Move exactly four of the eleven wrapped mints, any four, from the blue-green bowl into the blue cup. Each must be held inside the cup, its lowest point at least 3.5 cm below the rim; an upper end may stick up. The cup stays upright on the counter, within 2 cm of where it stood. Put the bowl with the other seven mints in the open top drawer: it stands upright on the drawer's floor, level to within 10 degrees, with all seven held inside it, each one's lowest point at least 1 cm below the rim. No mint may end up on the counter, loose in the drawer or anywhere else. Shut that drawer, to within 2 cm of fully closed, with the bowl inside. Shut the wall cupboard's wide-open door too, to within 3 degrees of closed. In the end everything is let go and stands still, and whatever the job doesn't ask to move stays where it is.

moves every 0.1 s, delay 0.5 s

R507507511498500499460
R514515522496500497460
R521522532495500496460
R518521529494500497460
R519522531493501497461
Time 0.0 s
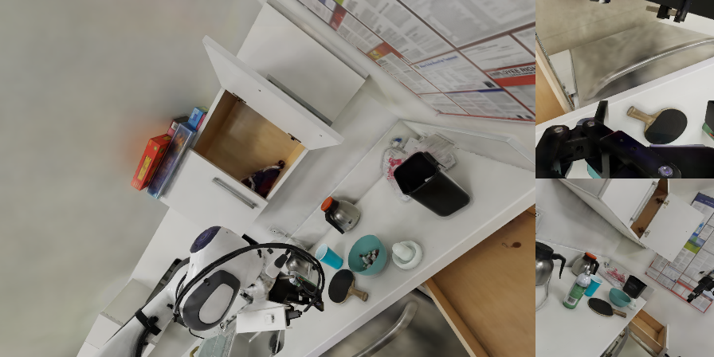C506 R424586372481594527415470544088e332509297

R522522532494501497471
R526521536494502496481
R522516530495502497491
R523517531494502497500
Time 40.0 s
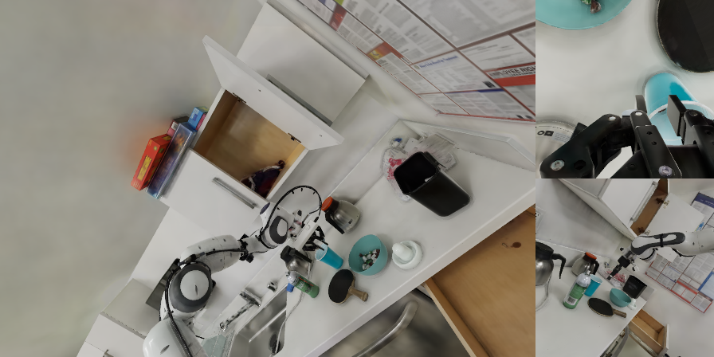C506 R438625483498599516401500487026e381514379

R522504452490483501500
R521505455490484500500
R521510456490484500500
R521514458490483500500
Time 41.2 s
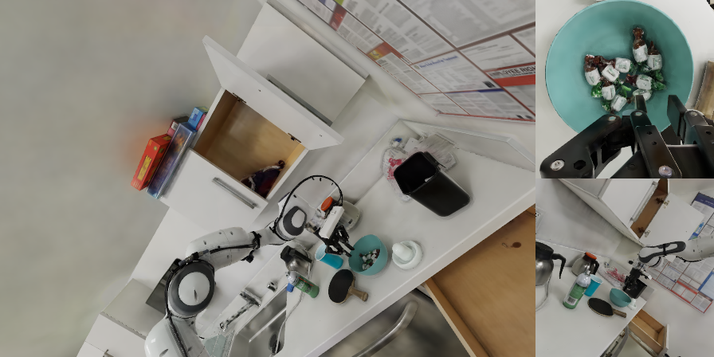C506 R456634450493600494418490444026e388515375

R509503485495496500500
R509503486495496500500
R509503486495496500500
R509502487495496500500
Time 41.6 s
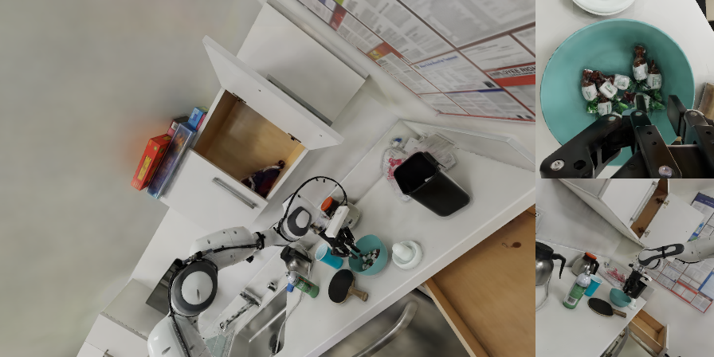C506 R458637446493599490422488438026e390516375

R507500489495498500500
R506499491496499500500
R506498492496499500500
R506497492496499500500
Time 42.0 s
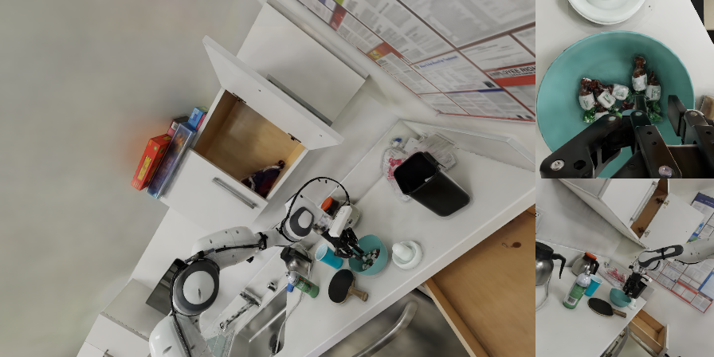C506 R460639444493599488425487435026e391517375

R506497493496500500500
R505497495
R504498499
R502499501
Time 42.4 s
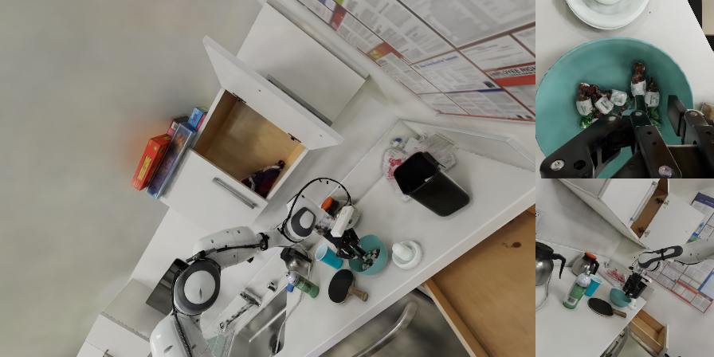C506 R460640442494599487426486434026e391517375

R500501502
R499501502
R499501502
hold
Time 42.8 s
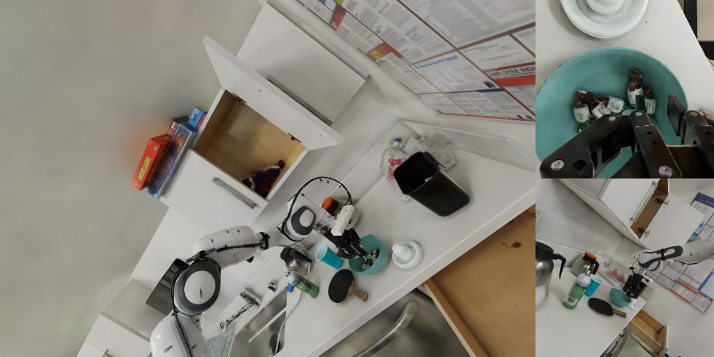C506 R461639440494599484427485433026e391517375

hold
hold
hold
hold
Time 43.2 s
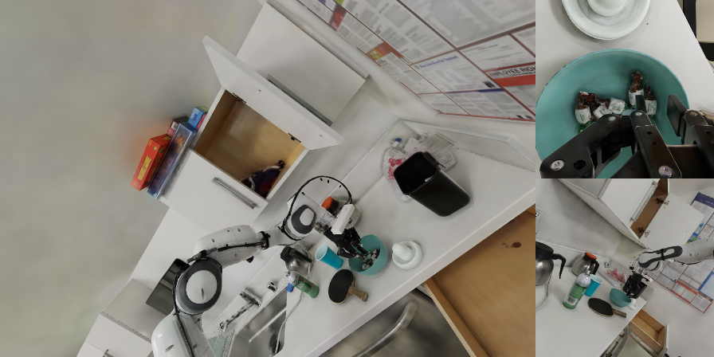C506 R462639440493598483427484433026e392518375

R499511499
R499520499
R499526499
R500523500
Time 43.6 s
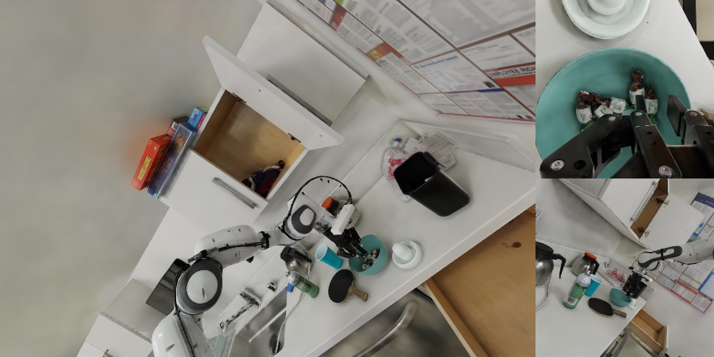C506 R462639441494598483427484434026e392518376

R502521502
R503518503503499498500
R503516503503499498500
R503515503503499498500
R502514502502499498500
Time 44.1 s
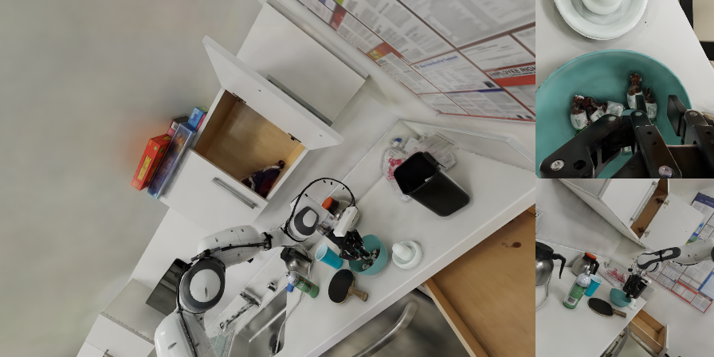C506 R461642440492598482427482435026e393519377

R502513502502499498500
R501513502502499498500
R502512502502500498500
R502509502502500498500
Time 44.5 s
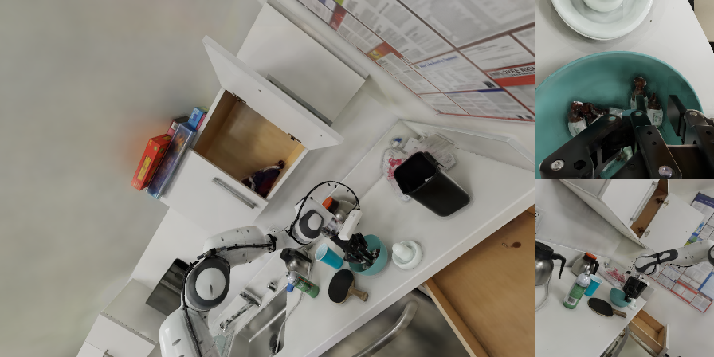C506 R461648440492598482427482435026e395522378

R502507502502500498500
R502504502503499498500
R502503503503499498500
R502503502503499498500
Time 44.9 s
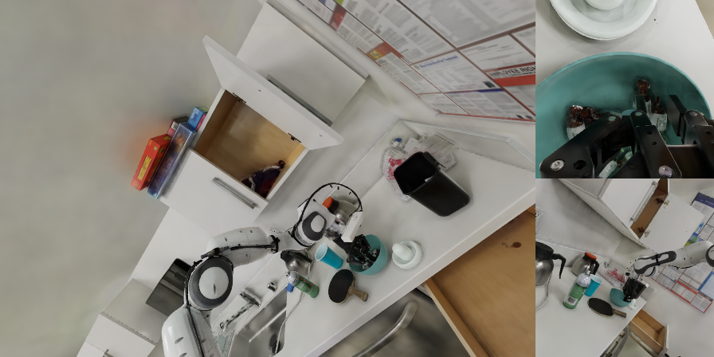C506 R461651440492598482427482434026e395523379

R502503502502499498500
R501503500
hold
hold
